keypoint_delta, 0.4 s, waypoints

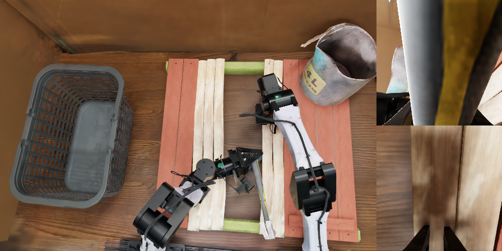R 149 1064 309, 1 99 10, 100 0 -7, 12. L 99 984 163, 95 3 31, 4 98 -21, 38. Camera 1128, -12 96 26, 99 13 0

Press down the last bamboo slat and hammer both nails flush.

R502508501506500499497500499 L496507497493469523503544492
